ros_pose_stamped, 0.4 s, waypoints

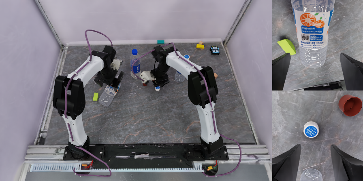R 390 -87 59, -11 30 -95, 87 48 5, 52. L 343 193 96, 13 -5 -99, -39 -92 0, 85. Camera -167 14 948, 49 3 -87, 0 -100 -3
right_pose: {position: {x: 0.3902, y: -0.0865, z: 0.0586}, orientation: {x: -0.497, y: -0.853, z: -0.104, w: 0.123}}
right_gripper: {position: 0.0516}
left_pose: {position: {x: 0.3433, y: 0.1932, z: 0.0957}, orientation: {x: 0.977, y: -0.201, z: 0.067, w: 0.014}}
left_gripper: {position: 0.0847}

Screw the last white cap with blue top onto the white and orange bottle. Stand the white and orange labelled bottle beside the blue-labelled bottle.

right_pose: {position: {x: 0.3812, y: -0.0890, z: 0.0530}, orientation: {x: -0.493, y: -0.856, z: -0.082, w: 0.134}}
right_gripper: {position: 0.0509}
left_gripper: {position: 0.0851}
